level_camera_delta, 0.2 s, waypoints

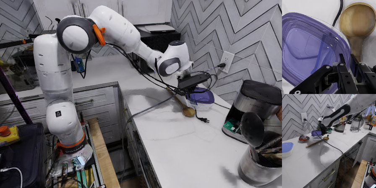R 277 495 676, 34 94 6, -93 34 -15, 15. Camera 582, 0 57 82, 100 1 0

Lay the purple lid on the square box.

R500506499498498501485
